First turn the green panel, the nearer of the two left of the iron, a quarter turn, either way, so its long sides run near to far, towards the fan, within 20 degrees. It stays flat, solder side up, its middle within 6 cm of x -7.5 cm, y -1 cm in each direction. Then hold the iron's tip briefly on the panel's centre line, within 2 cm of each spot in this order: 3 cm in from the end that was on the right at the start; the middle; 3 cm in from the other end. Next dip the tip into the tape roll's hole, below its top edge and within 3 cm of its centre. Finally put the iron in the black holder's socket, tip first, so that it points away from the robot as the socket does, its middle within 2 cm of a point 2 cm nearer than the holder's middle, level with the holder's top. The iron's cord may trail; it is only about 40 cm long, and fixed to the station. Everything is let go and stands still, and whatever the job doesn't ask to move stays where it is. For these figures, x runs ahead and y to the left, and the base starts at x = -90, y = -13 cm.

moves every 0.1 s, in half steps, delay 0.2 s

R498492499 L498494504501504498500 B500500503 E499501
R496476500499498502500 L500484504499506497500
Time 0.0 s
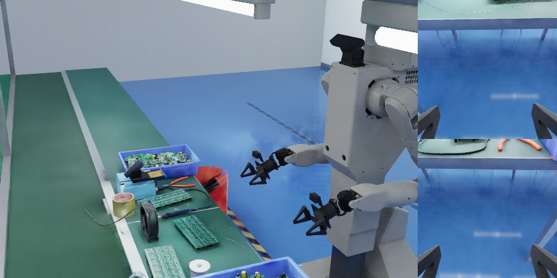C520 R542738767415538463461503592089e691724822 L586736655413537467465501594089e732724718 E500536

R494454500498494504500 L500468511500514494500
R489434500498492506500 L500450517499522491500
R484416502500490506500e464508535 L496434520499528491500
R480406501499488508500e453510535 L496428520498532488500
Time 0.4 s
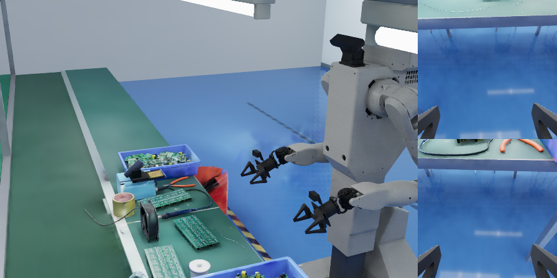C520 R542735767416539462459502591089e690724823 L586734658413541473471501596089e733724714 E500536

R481402499499488508500 L496424520498532488500
R482402501499490508500 L496424520497532490500
R484402498497488507500 L495424522498532488500
R486402498499486508500 L495426524496532488500
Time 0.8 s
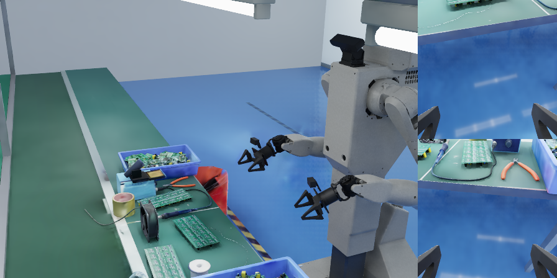C520 R539719768418536456453501588089e682726829 L585721664413549494493500600089e732724697 E500536

R484410502499490508500 L495430517495528491500
R488420497500490506500 L496438516497524492500e499420290
R493442497498492504500e455502525 L503458514497520490500e509406298
R494456498498494504500e466500525 L504464517498522488500e504406316
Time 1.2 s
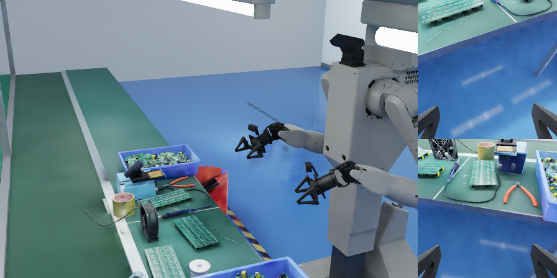C520 R536703768421534449446500584089e673727833 L583708668416553510512500599089e728722676 E500536

R497476501 L504472510497516490500e500424357
R499486502 L503478503496512494500e499442396
R500490500 L506486502495508496500e500462437
R501490498 L503494499
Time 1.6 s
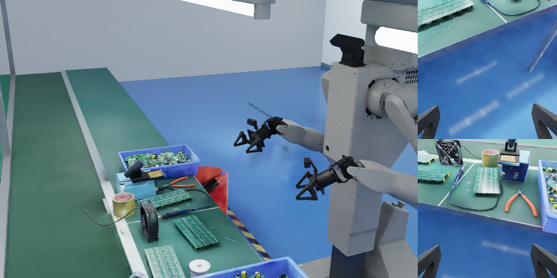C520 R535698767422533447443499582089e667728836 L583705670419556517519498598089e729714657 E500536

R501490498
R501490498 L503498503
R501492498
R500494500
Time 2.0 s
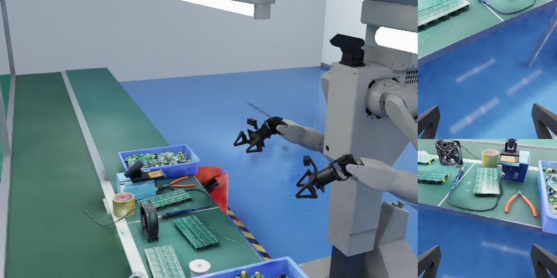C520 R535698767422533447443499582089e667728837 L583704670420557518522500598089e729709650 E500536

hold
hold
hold
hold
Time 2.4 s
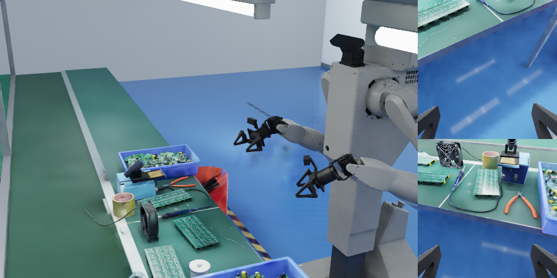C520 R535697767422532446443499582089e666728836 L584703670420557518522500598089e729709650 E500536

hold
B505501500
B510502500
B514503500
B518504500
B519505500
B519505500
B519506500
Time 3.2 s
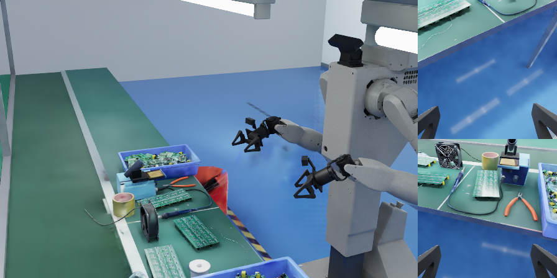C520 R533696766422532446443499582089e664728835 L581703669420557518522500598089e726709649 E500536

B519506500
B519506500
B519506500
B519506500
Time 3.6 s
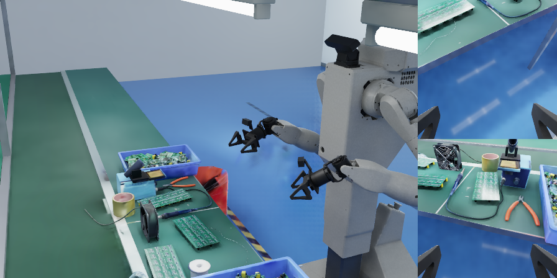C520 R529696763422532446443499582089e660728832 L577703666420557518522500598089e722709646 E500536

B519506500
B519505500
B519505500
B519505500
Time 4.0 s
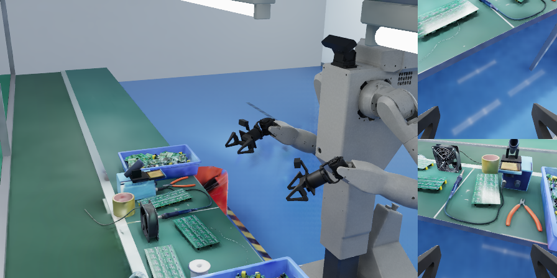C520 R525696760422532446443499582089e656728829 L573703663420557518522500598089e719709643 E500536

B519506500
B519506500
B519506500
B519506500
